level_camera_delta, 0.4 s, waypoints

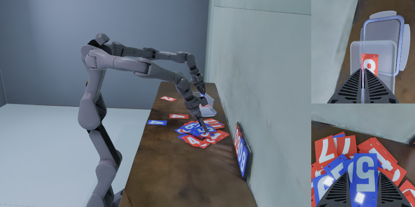R 321 780 1669, 44 89 11, 19 2 -98, 85. L 397 704 2173, 40 91 9, -89 41 -22, 6. Camera 830, 0 34 94, 100 0 0

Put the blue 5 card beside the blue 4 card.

R500505496499500500495 L503515500500500499497
